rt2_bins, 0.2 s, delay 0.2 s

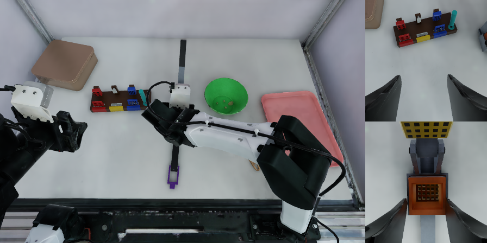R 327 9 54, 71 -6 -70, -8 -100 0, 46. L 231 269 249, 89 -18 -42, -20 -98 0, 61. Camera 1 4 715, 44 -2 -90, 0 -100 2

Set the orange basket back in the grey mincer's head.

0 128 128 128 127 128 128 82 128 128 128 128 128 128 81
